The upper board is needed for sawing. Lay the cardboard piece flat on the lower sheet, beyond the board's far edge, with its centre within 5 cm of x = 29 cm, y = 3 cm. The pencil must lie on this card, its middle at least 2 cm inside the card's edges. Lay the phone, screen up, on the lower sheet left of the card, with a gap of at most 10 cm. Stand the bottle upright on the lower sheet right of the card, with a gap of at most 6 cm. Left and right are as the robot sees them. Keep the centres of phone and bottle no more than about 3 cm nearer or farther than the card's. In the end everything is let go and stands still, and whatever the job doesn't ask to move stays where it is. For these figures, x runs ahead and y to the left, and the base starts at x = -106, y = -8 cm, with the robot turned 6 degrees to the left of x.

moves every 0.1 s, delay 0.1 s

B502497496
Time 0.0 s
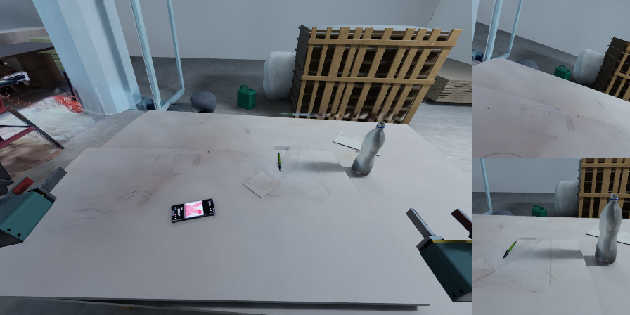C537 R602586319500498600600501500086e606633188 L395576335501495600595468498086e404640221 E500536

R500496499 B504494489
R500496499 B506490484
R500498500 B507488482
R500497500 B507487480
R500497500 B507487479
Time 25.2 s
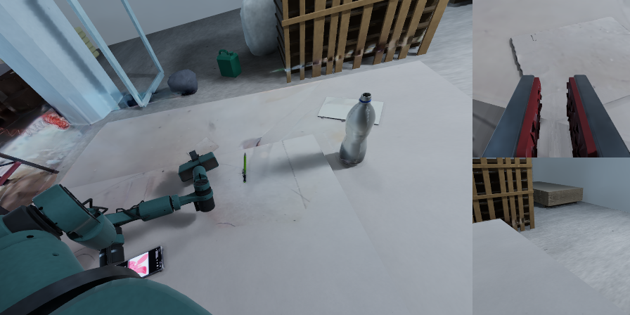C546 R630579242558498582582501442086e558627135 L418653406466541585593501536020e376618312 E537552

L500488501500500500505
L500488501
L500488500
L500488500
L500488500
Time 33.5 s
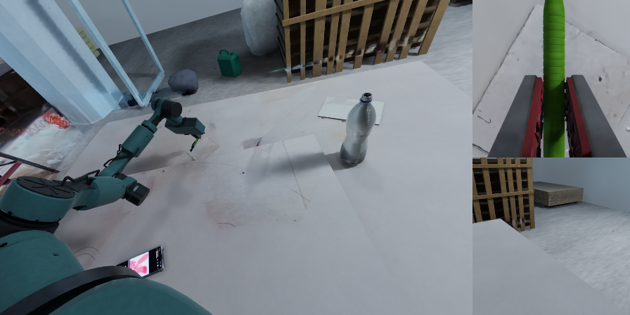C546 R630579242558498581582501442086e558627135 L419649433512592537595500469008e384598339 E537552

L502512499
L502512499501500501492
L501512499
L500513499
L500512500
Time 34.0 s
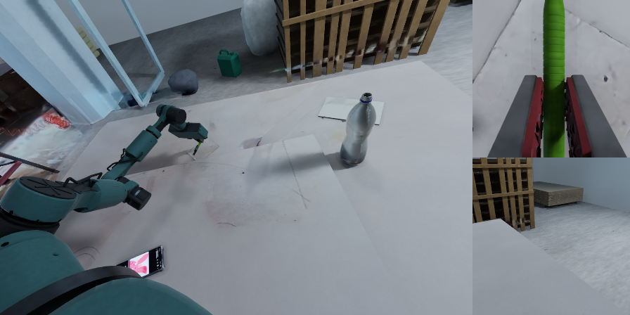C546 R630579242558498581582501442086e558627135 L420655433511592538595501469008e385600338 E537552

L500513499
L500513499
L500512500
L500510500
L500509500
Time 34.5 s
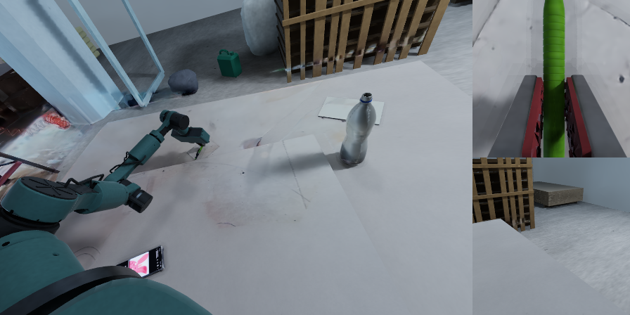C546 R630579242558498581582501442086e558627135 L420662433511592538595501470008e386602337 E537552

L500507500
L500506500
L500504500500500500518
L500501500500500500518
L500500500500500500511
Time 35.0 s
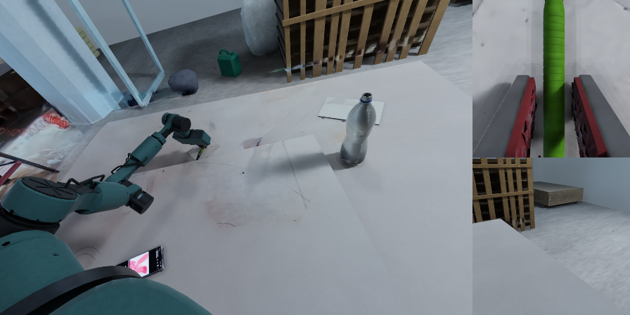C546 R630579242558498581582501442086e558627135 L420664433511592538595501470020e387603336 E537552

hold
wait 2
L500494499
L500489499
L500487500500500500540
L500487501500500500540
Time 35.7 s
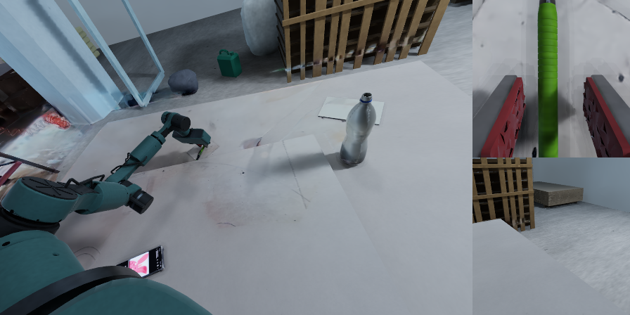C546 R630579242558498581582501442086e558627135 L421662432511592537595501469033e386602337 E537552

L500487500500500500540
L500487500500500500528
L500487500500500500511
L500486501
L500487500
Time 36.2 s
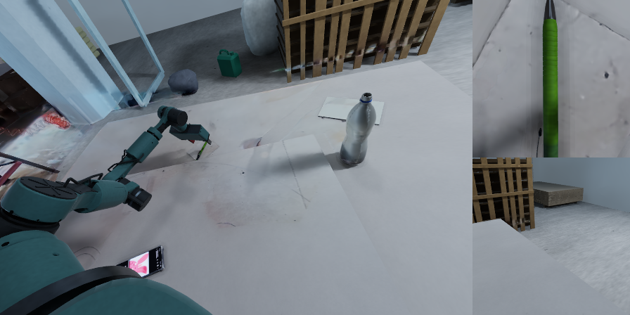C546 R630579242558498581582501442086e558627135 L420656432511592537595501469085e385601338 E537552

L500487500
L500487500
L501486501
L501486500
L500487500
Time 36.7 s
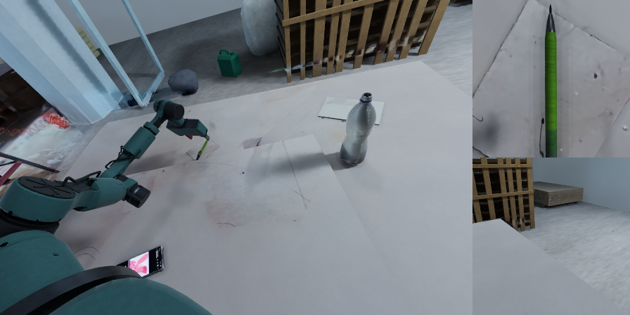C546 R630579242558498581582501442086e558627135 L421649432511592537595501469085e385598339 E537552

L500487500
L500487500
L500486501
L500487501
L500487500
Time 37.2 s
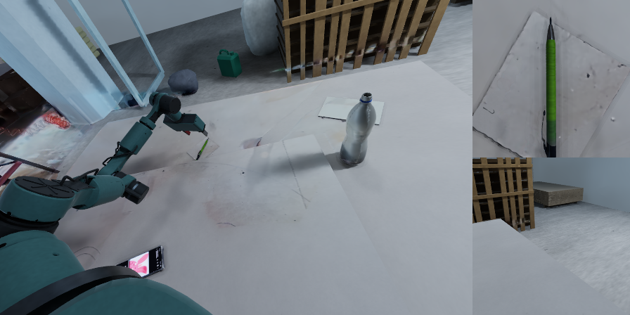C546 R630579242558498581582501442086e558627135 L421642432511592537595501469085e384596341 E537552

L500487500
L500492500
L500497500
hold
hold
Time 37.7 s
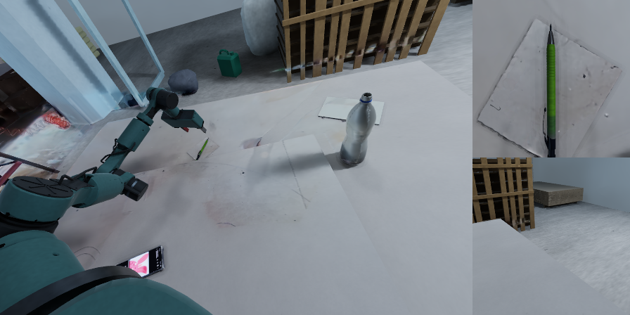C546 R630579242558498581582501442086e558627135 L421638432511592537595501469085e384595341 E537552

hold
L501501498499500499500e500501499
L503504493498502497500e500505496
L506509485497504496500e499511491
L507513477496505494500e497516486
L508515469495506492500e496520481
L507516462494508490500e496523476
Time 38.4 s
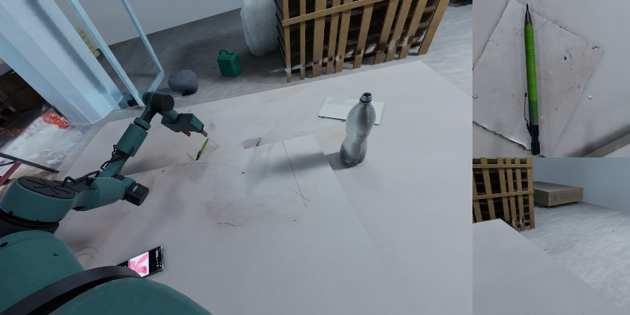C546 R630579242558498581582501442086e558627135 L423641425520592532593492464085e383599337 E537552

L505515457495509489500e495526471
L501514452495509489500e493527466
L496512447496509488500e492527461
L491508444498509488500e491527455
L484505440500509489500e490525450
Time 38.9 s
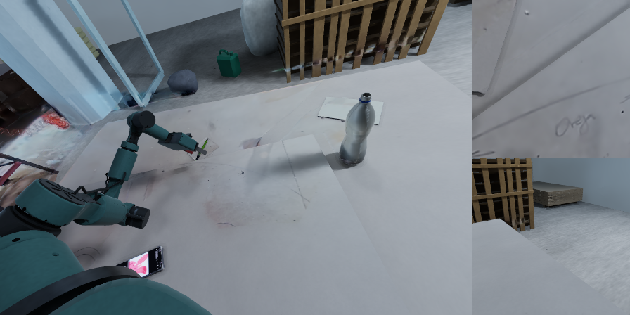C546 R630579242558498582582501442086e558627135 L423646401544588520581471450086e380612320 E537552

L478502437502509490500e489522445
L473498434504509492500e489518442
L469494433506509495500e489513440
L466492431507509498500e488508438
L465489429508509501500e489502437
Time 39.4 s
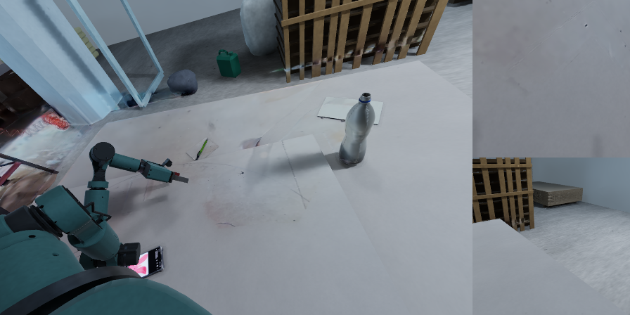C546 R630579242558498582582501442086e558627135 L410644368559579517566465434086e374621291 E537552

L466487428508509504500e490498437
L469485428508509507500e492493439
L471484429507510509500e493489441
L475484432506510511500e494485445
L479485437504511513500e496482449
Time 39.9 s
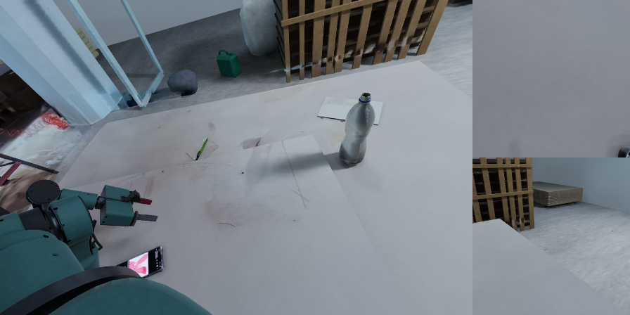C546 R630579242558498582582501442086e558627135 L394636331554582519555484418086e369619260 E537552

L483486441503511514500e497481455
L486487447502511513500e499481459
L490489453500510512500e500482466
L492491461499508511500e500484472
L494493469499507509500e500486478
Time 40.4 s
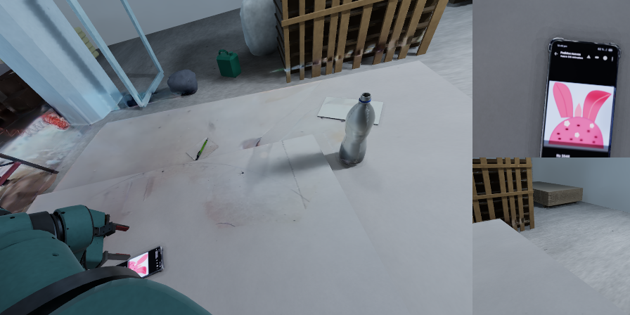C546 R630579242558498582582501442086e558627135 L386629304537592514539499408086e368610239 E537552

L496495477499505507500e500489484
L498497487499503504500e500494492
L499499495e499498498
hold
hold
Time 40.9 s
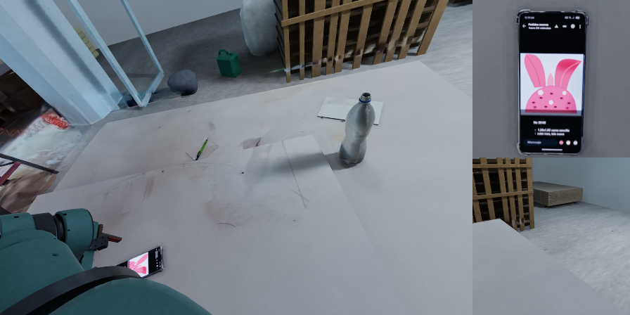C546 R630579242558498582582501442086e558627135 L385627295530595511533501406086e369606233 E537552

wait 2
L499505499
L497511499
L497513500
L497512500499500500500
L497512499
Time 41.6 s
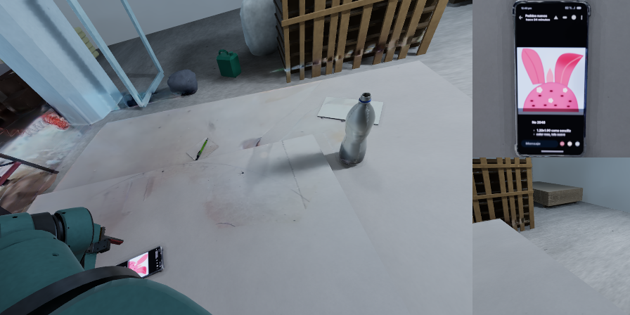C546 R630579242558498582582501442086e558627135 L383631295529595510532501405086e373608232 E537552

L498513499
L499513500
L499512500500501500500
L499507500
L499507500
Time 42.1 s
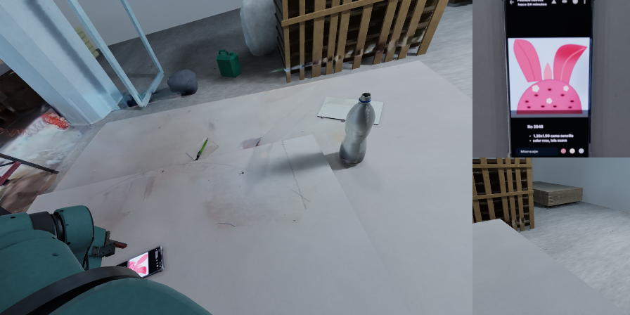C546 R630579242558498582582501442086e558627135 L382637294529595509531500405086e379611231 E537552

L499509500e512506501
L499508499e512506501
L500507500
L500507500
L500507500
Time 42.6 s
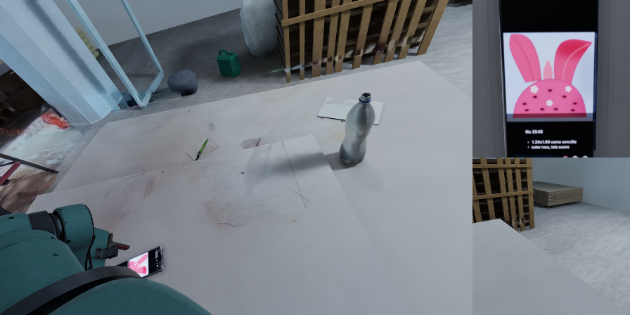C546 R630579242558498582582501442086e558627135 L382641294529595509531500405086e383613231 E537552

L500506500
L500505500
L500505500
L500505500
L500504500
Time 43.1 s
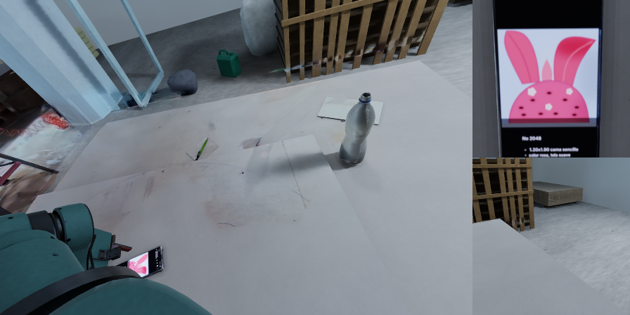C546 R630579242558498582582501442086e558627135 L382644294529595509531500405086e386613231 E537552

L500504500
L500504500
L500502500
L500502500
L500503500
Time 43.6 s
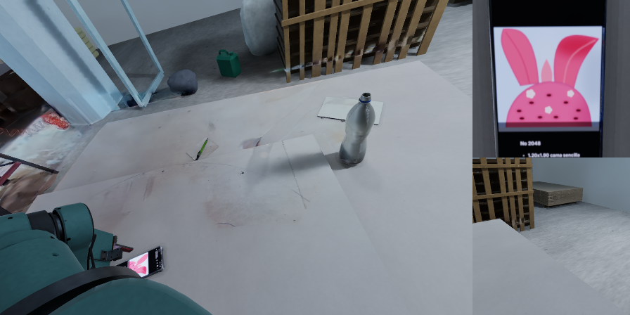C546 R630579242558498582582501442086e558627135 L382646294529595509531500405086e387614230 E537552

L500504500
L500504500
L500503500
L500503500
L500504500e506504503
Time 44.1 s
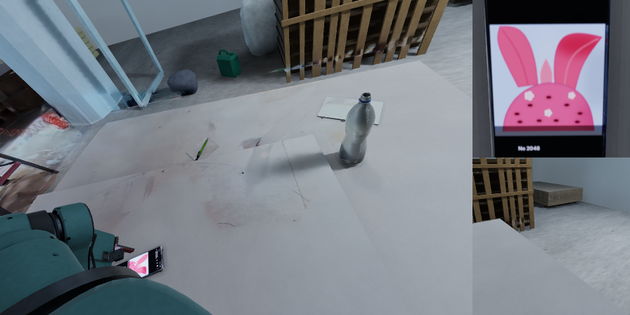C546 R630579242558498582582501442086e558627135 L382647294529595509531500405086e389614230 E537552

L500503500e506504503
hold
hold
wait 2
L500504501
L501508501501499499500
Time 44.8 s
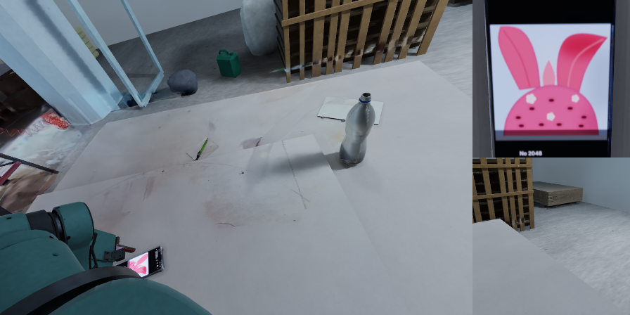C546 R630579242558498582582501442086e558627135 L382649295529595509531500405086e391615231 E537552

L501509501
L501509501
L501509500
L500509500
L500509500
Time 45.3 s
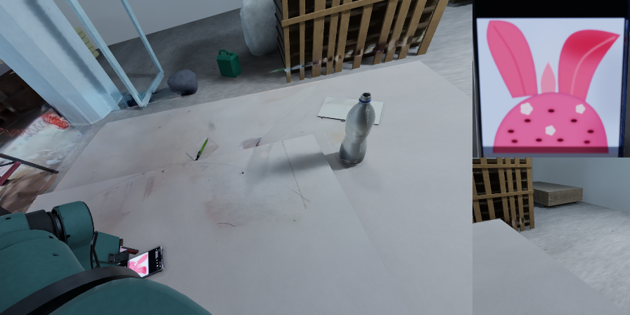C546 R630579242558498582582501442086e558627135 L382653295530595510532500405086e394615230 E537552

L500508500
L500507500
L500506500
L500503500500500500460
L500500500500500500460
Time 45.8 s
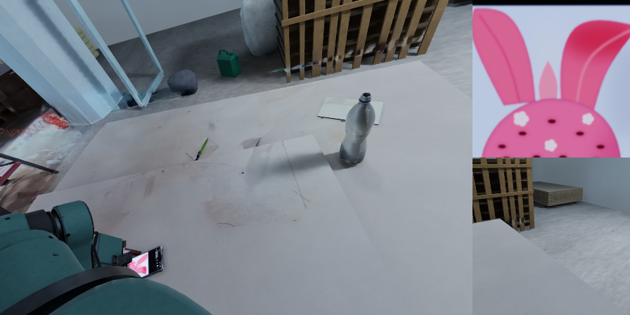C546 R630579242558498582582501442086e558627135 L382657295530595510532500405082e396615230 E537552

L500500500500500500460
L500500499500500500460
L500500500500500500460
L500495500
L500489500
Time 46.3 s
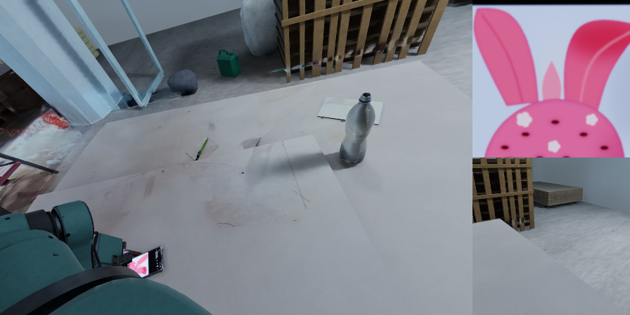C546 R630579242558498582582501442086e558627135 L382657295530595510532500405078e396615230 E537552

L500487500
L500487500
L500487500
L499487500
L499487500
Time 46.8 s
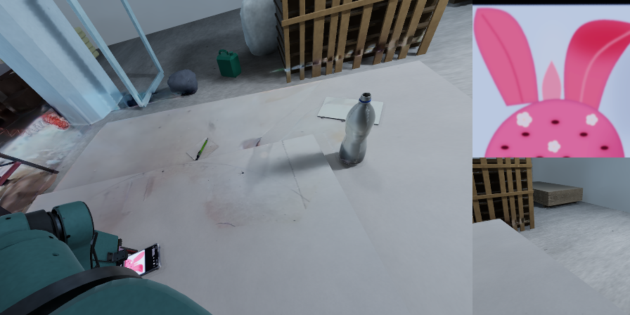C546 R630579242558498582582501442086e558627135 L382650295530595511532500405078e392615231 E537552

L500487500
L500487500
L500487499
L499487499
L499487500
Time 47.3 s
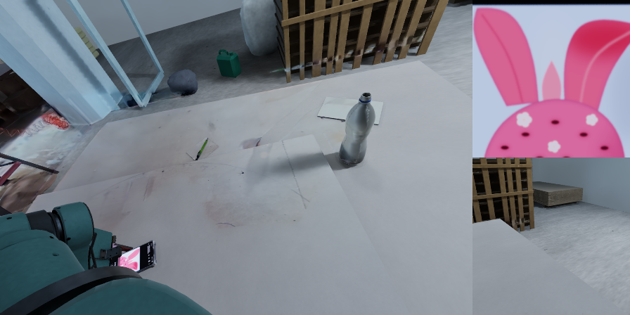C546 R630579242558498582582501442086e558627135 L382643295530595511532500405078e387615232 E537552

L500487500
L500487500
L500487500
L499488500
L499488500
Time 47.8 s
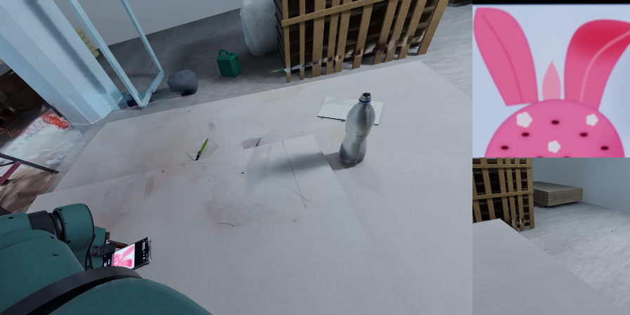C546 R630579242558498582582501442086e558627135 L382636295530595511532500405078e380613234 E537552

L500487500e487499507
L500487500e486498507
L500487500
L500487500
L500487500
